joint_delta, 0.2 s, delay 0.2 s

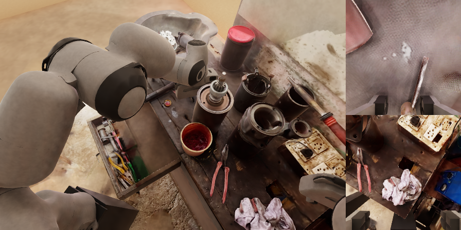R joints -1 -37 0 -158 0 120 44, 328 -306 314, -2 0 -100, 1 -100 0, 78. L joints -9 53 -4 -87 -14 132 1, 649 129 16, -16 -21 -96, 68 -73 4, 35. Camera 149 3 770, 43 22 -88, 47 -88 1

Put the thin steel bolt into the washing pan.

L500505500508501497499465
